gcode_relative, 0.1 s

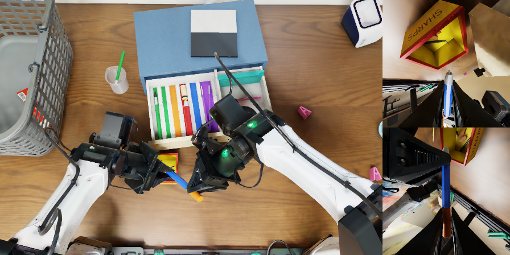R 156 33 146, -43 65 -63, 3 -69 -72, 14. L 204 92 98, 3 -67 -74, 83 -40 40, 14. Camera 33 39 898, 33 0 -94, 0 -100 0

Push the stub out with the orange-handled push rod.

T1 G91 G1 X0.0 Y0.0 Z0.4 A0.0 B0.0 C0.0 S0.0
T2 G91 G1 X0.0 Y0.0 Z0.0 A0.0 B0.0 C0.0 S0.0
